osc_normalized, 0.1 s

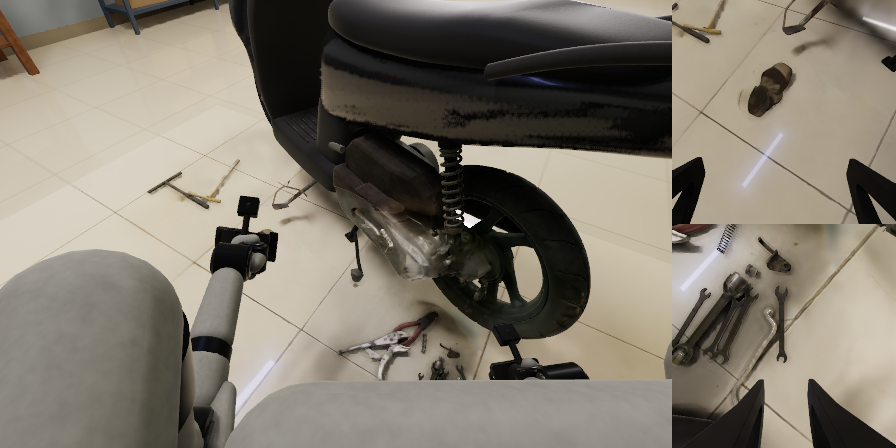R 341 -306 188, 37 6 -93, 15 -99 0, 27. L 598 275 378, 76 11 -63, 0 -98 -18, 89. Base. Camera 63 61 987, 69 1 -72, 0 -100 -1

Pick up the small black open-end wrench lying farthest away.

[0.000, 0.000, -0.044, 0.000, 0.000, 0.000, 0.40, 0.000, 0.000, -0.044, 0.000, 0.000, 0.000, -0.98, 0.000, 0.000, 0.000]
